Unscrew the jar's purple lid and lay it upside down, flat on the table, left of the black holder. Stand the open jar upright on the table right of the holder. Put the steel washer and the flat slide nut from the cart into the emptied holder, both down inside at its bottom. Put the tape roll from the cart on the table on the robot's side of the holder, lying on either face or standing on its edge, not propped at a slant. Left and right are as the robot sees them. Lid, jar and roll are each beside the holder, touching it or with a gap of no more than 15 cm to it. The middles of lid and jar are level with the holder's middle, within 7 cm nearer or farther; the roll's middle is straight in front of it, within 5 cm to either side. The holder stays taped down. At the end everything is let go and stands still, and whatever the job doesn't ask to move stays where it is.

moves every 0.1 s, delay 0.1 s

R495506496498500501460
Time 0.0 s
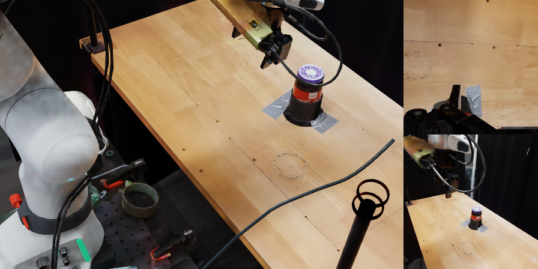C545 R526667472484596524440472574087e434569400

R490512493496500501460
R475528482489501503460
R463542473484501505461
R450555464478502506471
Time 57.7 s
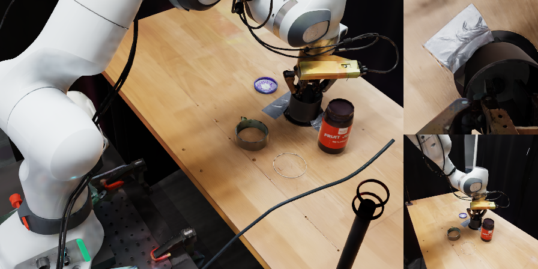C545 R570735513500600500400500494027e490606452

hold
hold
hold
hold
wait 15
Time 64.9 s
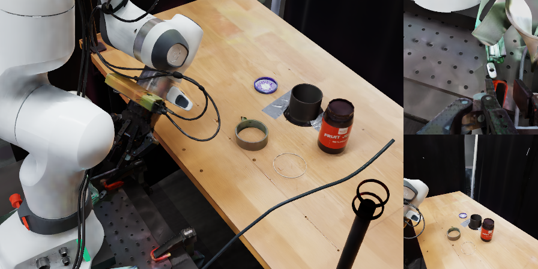C545 R454730453452569445424500565027e457578440

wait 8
R496505496
R493510492
R487521485
R481531479
R479534478
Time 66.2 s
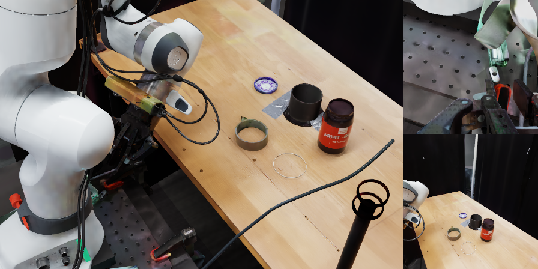C545 R454732451452567443424501565027e458579442

R477533479
R479527485503501500500
R482521490504501500500
R487514496504501500500
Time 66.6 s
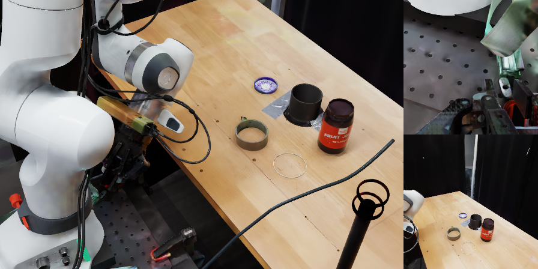C545 R449740444453566442424502565027e460582447

R490509500504501500500
R492508502504502500500
R492508503505502499500
R492509503505502499500
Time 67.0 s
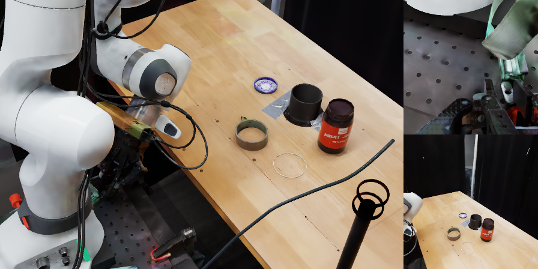C545 R448742443452566441424502564027e461584448

R492510502504501500500
R492508502504501500500
R492507502504501500500
R493506503504501500500
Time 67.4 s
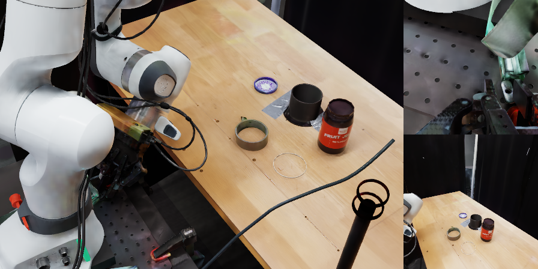C545 R448743443452566442424502564027e461584449

R493506504504502500500
R494506504504502499500
R495505503504501499500
R496504501503501499473
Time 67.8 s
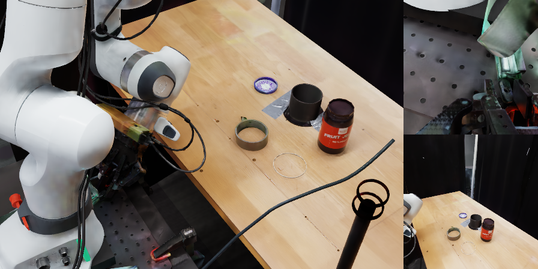C545 R447743444452567443424501565027e461584449

R497501499501500500473
R499501499501500500476
R499501499501500500485
R499501499501500500488
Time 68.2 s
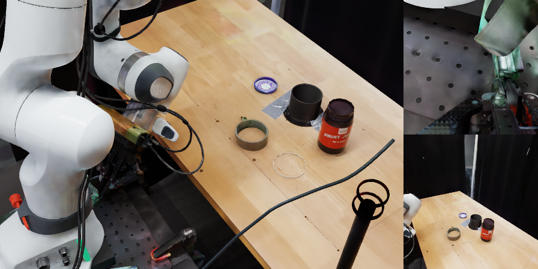C545 R446744444452568444424500566012e461584449

R499501499501500500488
R499501499501500500488
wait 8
R502498497
R505496495
R513488497
R520480500
R533467509500502498490
R545455519500503497490
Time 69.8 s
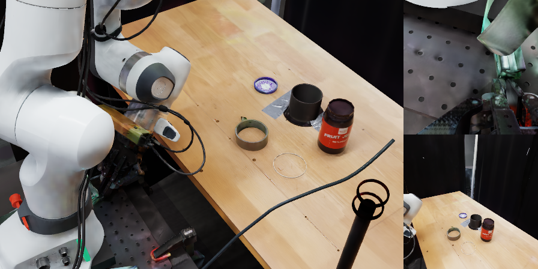C545 R448743444451568445425499566012e461583448

R561451531501512491490
R573451539501520486490
R583453541500528481490
R589455541499534478490
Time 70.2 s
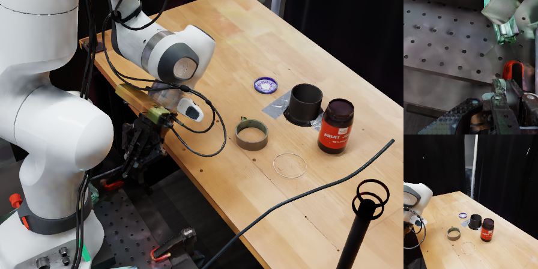C545 R463734454451575455434502575012e460579439

R591457541499537477490
R591458542499538476490
R590460543499539476490
R590463545500539476490
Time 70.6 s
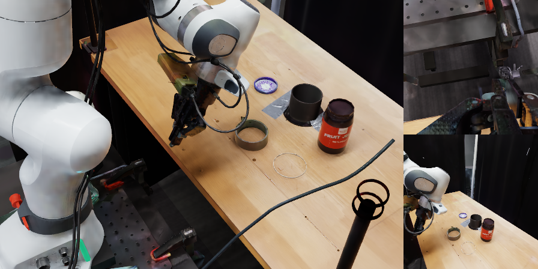C545 R490724469457587475467511594012e460576432

R591465546500540475490
R591467546501540476490
R592468546501541476490
R593470546501540476490
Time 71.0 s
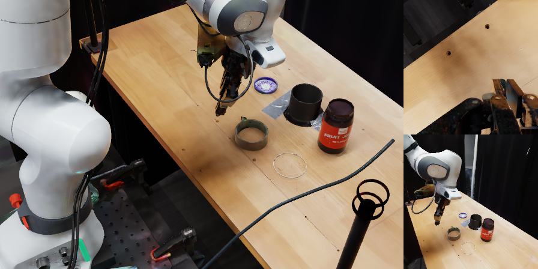C545 R516714484474596493509510599012e461576430

R593478545500536479490
R593486544498531482490
R591500543497522487490
R590510542496515491490
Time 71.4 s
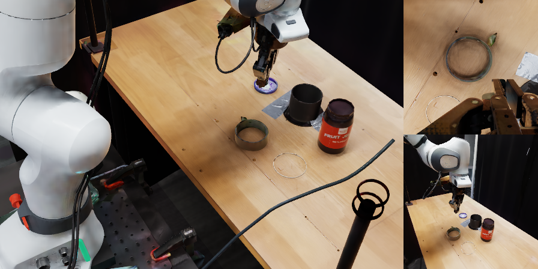C545 R541706498494600504544500590012e464578434

R582520538495508495490
R574525533495505498490
R556534524495504500490
R539540516496503502490
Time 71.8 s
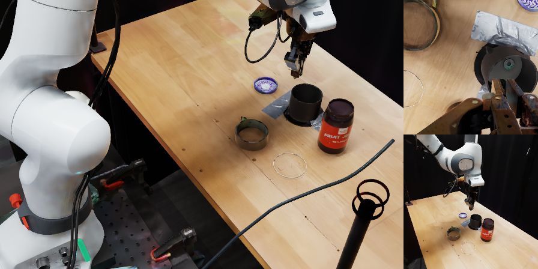C545 R562710509502600503551496586012e474589446

R523542509497502503490
R513541505497502503490
R509536503498501502490
R509531502
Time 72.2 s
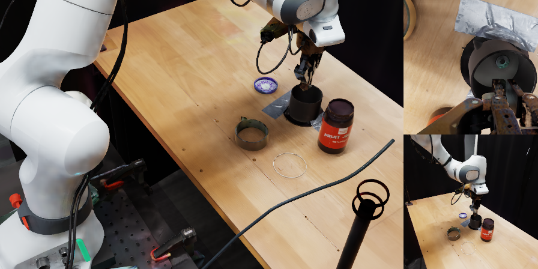C545 R568723512501600500552499585012e481599453

R508529502
R508527501
R508524501
R508521501
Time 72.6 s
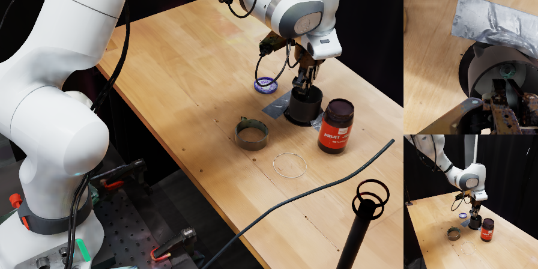C545 R568732512501600500552500585012e483603456

R508513501
R508507501
R508502501
R507499501
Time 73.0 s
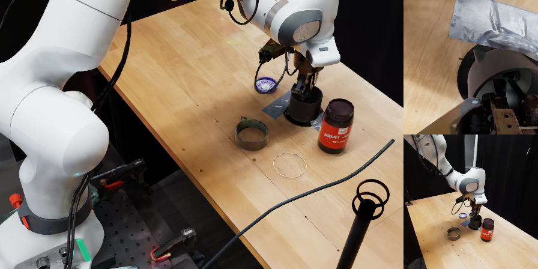C545 R568736512501600500552500585011e484606457

R506499501
R506500500
R505501499500500502514
R503501499500500502508
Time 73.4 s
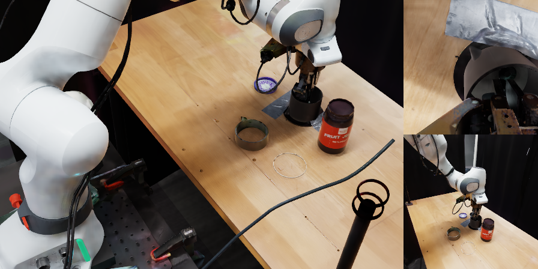C545 R570736513501600500553499585011e485606457

R500501499499500502508
R498500499
R497499500
R497499500
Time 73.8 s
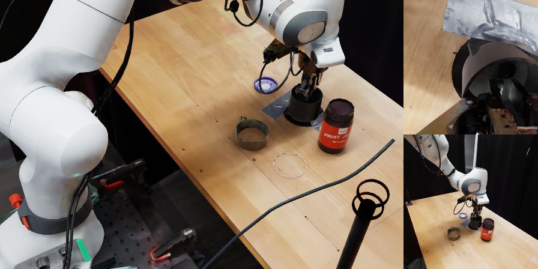C545 R571736512500600500553500585019e486607457

R498499499
hold
hold
hold
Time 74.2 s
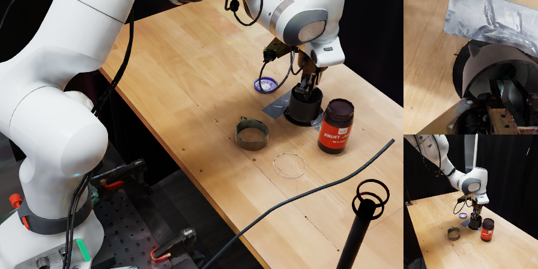C545 R570736513499600500553500585019e486607456

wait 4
R499493499
R499486499
R500468499
R500451498
R499436498
R499428496
R498432495
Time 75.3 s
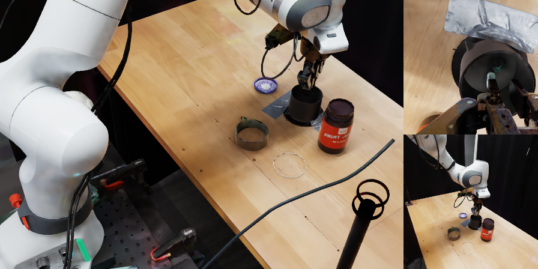C545 R570725514499600501553500585019e484603454

R498440493
R499457493
R499471492498501498500
R500485493497501498500
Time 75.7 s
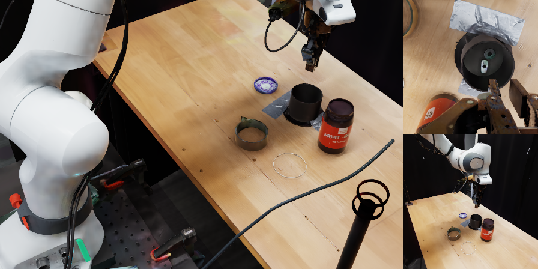C545 R570707514498600502552499586019e480595450

R500493493497501498500
R500497493497501498500
R501497493497502498500
R501497493497502498500
R501497493497502498500
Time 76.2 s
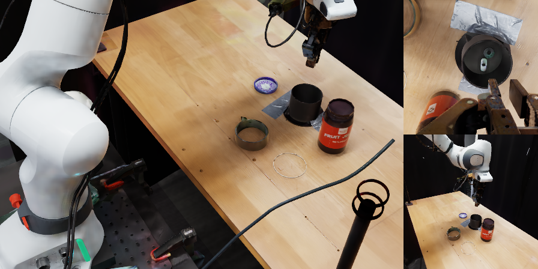C545 R570705514498600502551499586019e479594449

R500497495
R499498496
R498498497
R498499498
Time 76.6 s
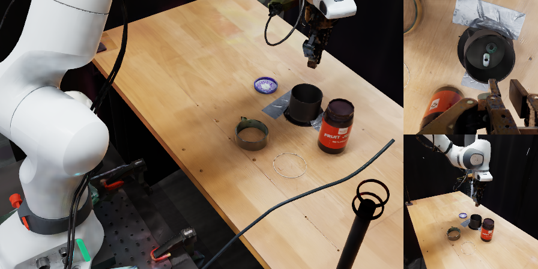C545 R571705513500600500553500585019e479594449

R498499498
hold
hold
hold
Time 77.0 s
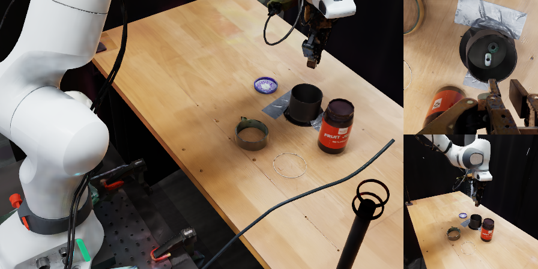C545 R570704512500600499553500585019e478593449

hold
hold
hold
hold
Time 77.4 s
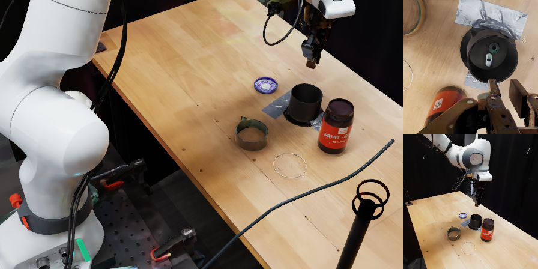C545 R570704512500600499553501585019e478593449

hold
hold
hold
hold
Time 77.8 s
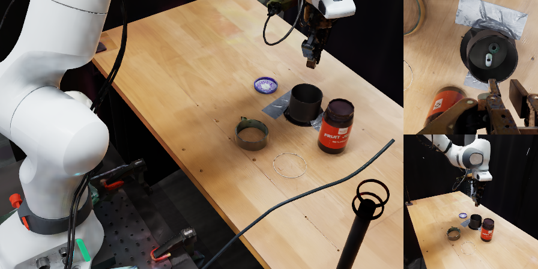C545 R570704512500600499553501585019e478593449

hold
hold
hold
hold
